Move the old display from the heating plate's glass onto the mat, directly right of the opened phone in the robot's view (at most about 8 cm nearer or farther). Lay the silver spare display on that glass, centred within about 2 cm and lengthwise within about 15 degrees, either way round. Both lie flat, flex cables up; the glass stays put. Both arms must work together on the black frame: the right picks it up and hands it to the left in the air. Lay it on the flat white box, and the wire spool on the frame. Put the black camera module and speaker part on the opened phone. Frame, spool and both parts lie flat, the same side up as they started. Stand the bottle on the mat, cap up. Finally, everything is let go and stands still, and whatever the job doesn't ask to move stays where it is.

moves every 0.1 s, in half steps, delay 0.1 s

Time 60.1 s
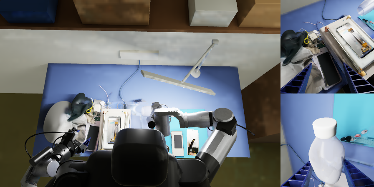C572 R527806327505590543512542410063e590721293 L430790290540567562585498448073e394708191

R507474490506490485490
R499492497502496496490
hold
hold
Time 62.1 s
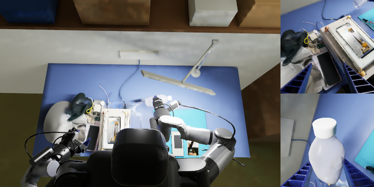C572 R535807345504565576541568439063e595745269 L430790290540567562585498448073e394708191

R612518507520500461490e512538405
R622520492515500454490e507532404
R627518478512500452490e506524402
R631516465507500447490e505514403
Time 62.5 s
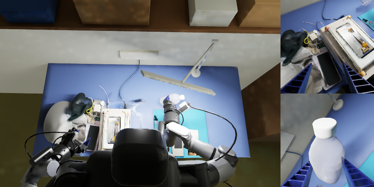C572 R559809346521550584563559449063e596751250 L430790290540567562585498448073e394708191

R626516453502500445490e501508408
R618512447498500447490e498502413
R607508443495498450490e499496420
R596506442494498452490e499492429
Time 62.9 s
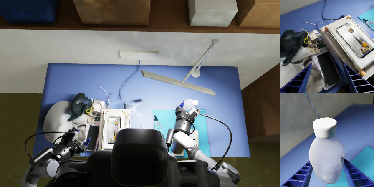C572 R582811336537538585582530451063e597752233 L430790290540567562585498448073e394708191

R580504447493498458490e498490440
R563504454493498467490e496490451
R544500467495498475490e499492463
R527500478495498484490e499494477
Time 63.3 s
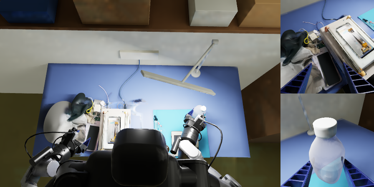C572 R595811327544531584588506452063e596751223 L430790290540567562585498448073e394708191

R512500490497500494490e501496489
R505498498
R503496499
R502496501
